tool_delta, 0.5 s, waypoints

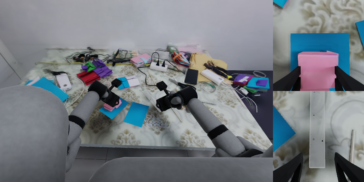R 143 599 483, -29 83 48, 86 0 51, 49. L -125 610 510, 28 88 38, 81 0 -59, 45. Base. Camera 643, 0 72 70, 100 -1 0

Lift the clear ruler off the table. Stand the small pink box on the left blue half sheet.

R500500501501500500502 L501501501500500500529 B500500500
